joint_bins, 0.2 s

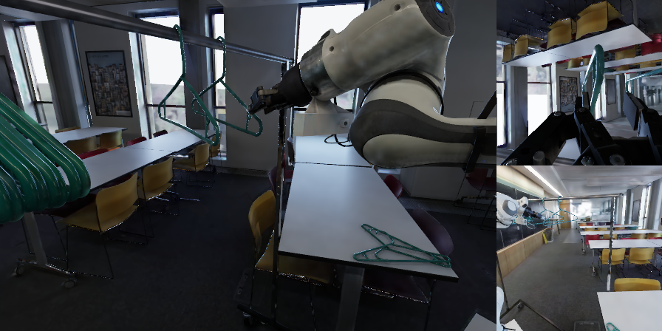R joints -26 -36 53 -113 -9 151 44, 513 368 700, 92 3 -39, -2 100 4, 40. Camera 52 707 749, 79 -53 -30, -55 -83 1

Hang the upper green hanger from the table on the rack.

158 118 98 100 137 136 106 118
